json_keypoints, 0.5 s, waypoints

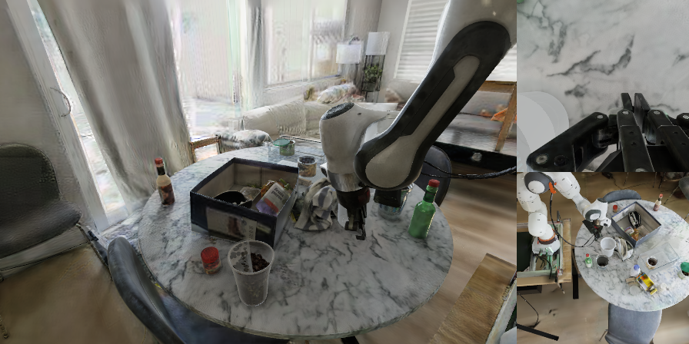R 362 -6 60, -17 -25 -95, -38 91 -17, 10. Camera 117 507 506, 71 -54 -45, -61 -79 -3
{"arm": {"points": [382.7, 23.7, 174.8, 368.0, -20.1, 63.0, 356.5, 7.1, 57.9]}}

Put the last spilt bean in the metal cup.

{"arm": {"points": [361.2, -141.9, 274.1, 351.9, -164.6, 156.2, 357.8, -145.6, 153.8]}}
